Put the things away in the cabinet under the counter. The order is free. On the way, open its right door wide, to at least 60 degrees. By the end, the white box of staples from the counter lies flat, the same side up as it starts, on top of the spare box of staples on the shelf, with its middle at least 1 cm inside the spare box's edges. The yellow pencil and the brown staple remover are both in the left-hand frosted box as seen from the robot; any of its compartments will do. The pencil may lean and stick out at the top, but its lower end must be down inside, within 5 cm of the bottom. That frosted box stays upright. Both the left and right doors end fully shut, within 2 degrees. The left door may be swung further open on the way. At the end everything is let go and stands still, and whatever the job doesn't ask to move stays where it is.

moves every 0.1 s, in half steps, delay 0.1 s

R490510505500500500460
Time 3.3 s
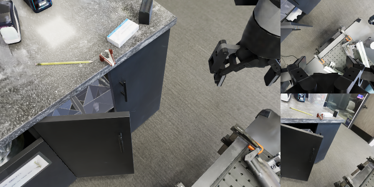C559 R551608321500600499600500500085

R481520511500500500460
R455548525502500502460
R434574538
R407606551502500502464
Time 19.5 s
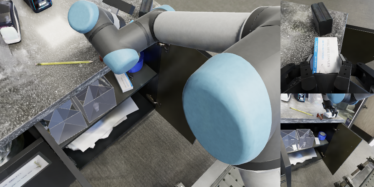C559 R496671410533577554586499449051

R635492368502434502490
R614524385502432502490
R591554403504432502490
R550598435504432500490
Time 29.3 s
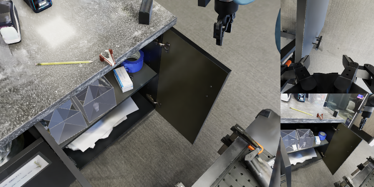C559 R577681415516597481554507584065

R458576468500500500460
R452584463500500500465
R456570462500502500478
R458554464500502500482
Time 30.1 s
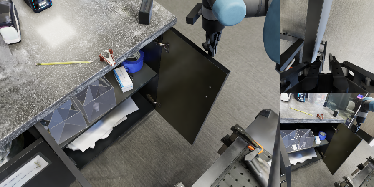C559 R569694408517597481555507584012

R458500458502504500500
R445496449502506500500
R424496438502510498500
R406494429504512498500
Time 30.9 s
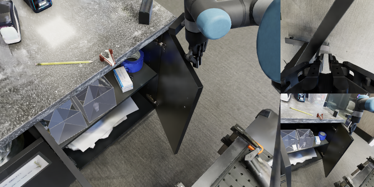C559 R552695396515597482560505580012

R348502431529516548500
R346504433540516564500
R344510439551516577500
R344512443559516585500
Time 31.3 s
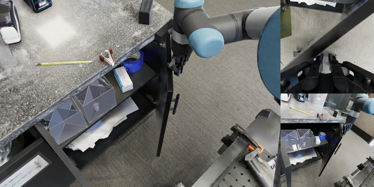C559 R532696387494600495565508576012

R353514452563514583500
R363512460563512577500
R380512469554510565500
R394512476547508553500
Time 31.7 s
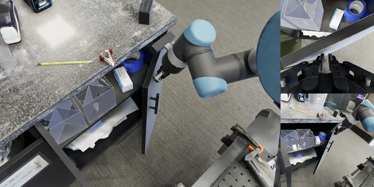C559 R515699383462590521566510574012

R409512485538508540500
R417512493532508530500
R424512500525508523500
R426512506521508517500
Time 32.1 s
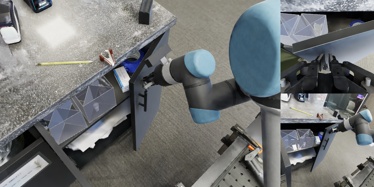C559 R505700383451579535567509574012

R429510514519508511500
R431508522516508507500
R431508528512508501500
R434506532510508499500
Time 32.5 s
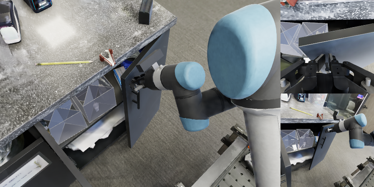C559 R496702385448573544570506572012

R440504534508508498500
R446502533508508498500
R457500526506506498500
R465500520504504498500
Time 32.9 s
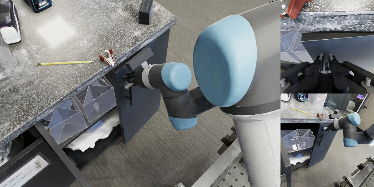C559 R490702389450572548572503570012

R477500513
R484500507
R492500502
R494500500
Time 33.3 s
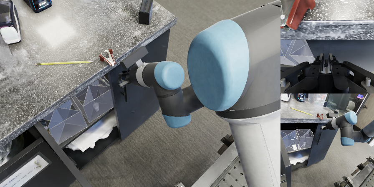C559 R487702391451572549573502569012

hold
hold
hold
hold
hold
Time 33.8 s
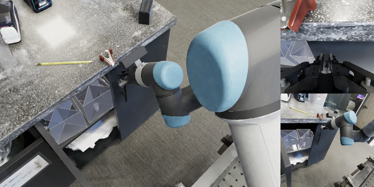C559 R486702391451572549573502569012

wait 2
R508496492500500500538
R515494485500500500538
R524474469500502500538
R534454456502502500538
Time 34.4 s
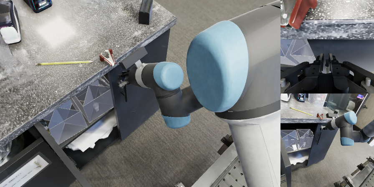C559 R487702390452572549573502569021

R531414446504504502529
R527382440506506502515
R513344439508508504500
R499318440508510506500
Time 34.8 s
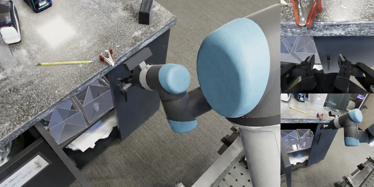C559 R490692383452572551574501567050

R489314447508510506500
R483318451508510506500
R484350461508508504500
R486380469506506504500
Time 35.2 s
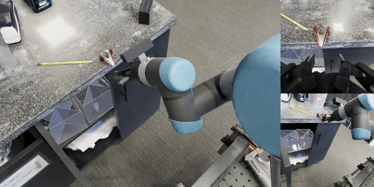C559 R489671377453569555577501564050

R491418478504504502500
R495450486
R500470492
R500484496
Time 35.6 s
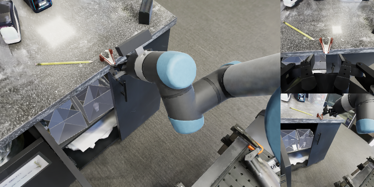C559 R488663375453568557578500563050

R502488496
R502492498
R502494498
R500496498
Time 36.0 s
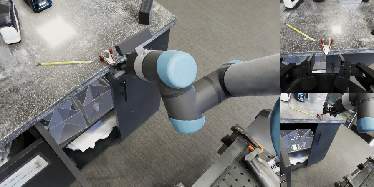C559 R488661375454568557578500563050

hold
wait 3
R494508508
R489514515
R476528531500502500500
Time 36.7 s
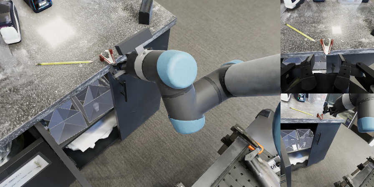C559 R488661375453567557578500563050

R465542546
R455552557
R452560563
R453560559
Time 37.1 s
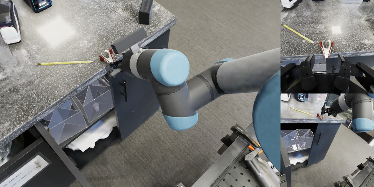C559 R483666380454567558578500562050

R459558554
R468546542
R476536531
R485524521
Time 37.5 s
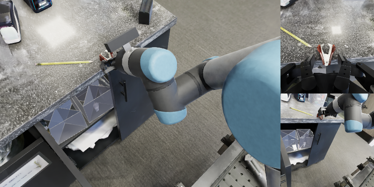C559 R479672386454567558578500562050

R491516513
R494510508
R496506504
R496504504
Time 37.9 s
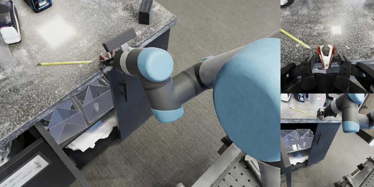C559 R478673387454567558578500562050

hold
hold
hold
hold
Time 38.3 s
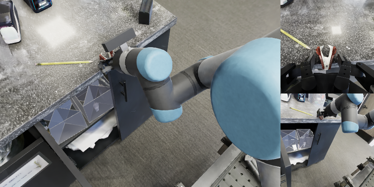C559 R477674387454567558578500562050

hold
R504502496500500500460
R506506496500498500460
R506506496500498500460
R504506496
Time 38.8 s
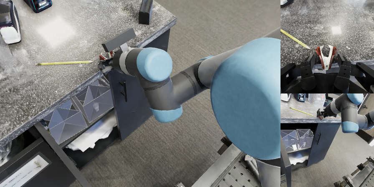C559 R478674387454567558578500562041

R504506498500498500460
R504506498500498500473
R504498496500498500474
R506490496500500500474
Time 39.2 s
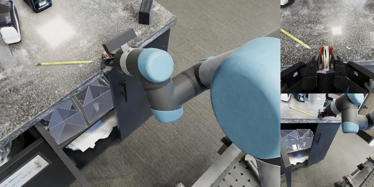C559 R478674387453567558578500563026

R507476488504494496474
R507462480510488491490
R504454466521472481490
R499450452532458472490
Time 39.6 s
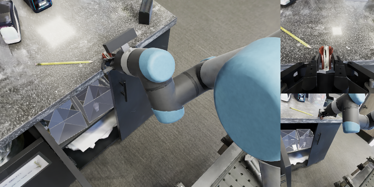C559 R478672386453567558576498565026

R494456438546442461490
R490462426557430453490
R487468421563422448490
R485472415569418446490
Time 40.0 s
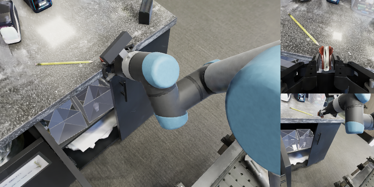C559 R478667378449564558555472579026

R481478415571416444490
R479486415571414444490
R473504419573416444490
R467522422575416444490
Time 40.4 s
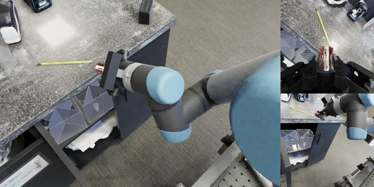C559 R476666370444560557521444580026

R460548426579418445490
R454570431581418445490
R450588435581420445490
R448598435583420447490
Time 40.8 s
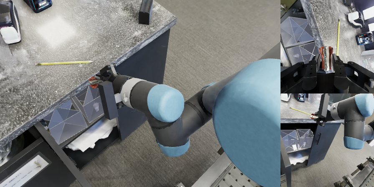C559 R471670361438556555480421558026

R446604437583422447490
R444606439583420447490
R435608450583422447490
R426608460583422449490
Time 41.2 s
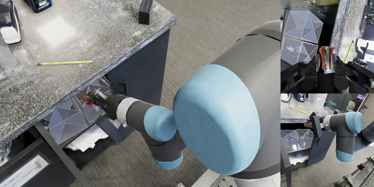C559 R464684353431552551446417511026

R407612487585424451490
R388614510587424453490
R370616538590426455490
R357618556592426455490
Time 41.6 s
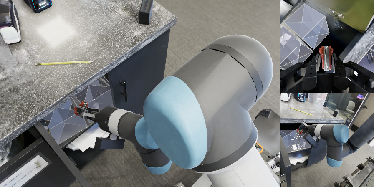C559 R453698352426549546434434464026

R357612564586430459490
R362604566580436463490
R387584555564448470490
R412566543551460477490
